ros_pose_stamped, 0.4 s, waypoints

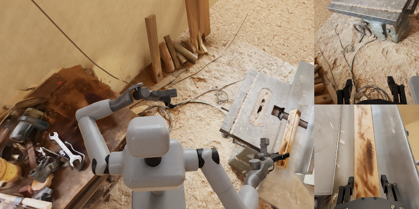R 70 -790 39, 32 -90 -31, -29 -40 87, 54. L 394 -135 228, 19 -75 -63, -95 1 -30, 72. Camera -184 -20 1183, 50 -1 -87, -5 -100 -2
right_pose: {position: {x: 0.0701, y: -0.7903, z: 0.0387}, orientation: {x: 0.808, y: -0.031, z: 0.220, w: 0.546}}
right_gripper: {position: 0.0544}
left_pose: {position: {x: 0.3942, y: -0.1353, z: 0.2277}, orientation: {x: 0.591, y: -0.684, z: 0.384, w: 0.191}}
left_gripper: {position: 0.0719}

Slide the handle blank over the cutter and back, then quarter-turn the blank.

right_pose: {position: {x: 0.0813, y: -0.7737, z: 0.0490}, orientation: {x: 0.817, y: -0.045, z: 0.234, w: 0.525}}
right_gripper: {position: 0.0551}
left_pose: {position: {x: 0.3943, y: -0.1354, z: 0.2277}, orientation: {x: 0.590, y: -0.684, z: 0.384, w: 0.191}}
left_gripper: {position: 0.0724}
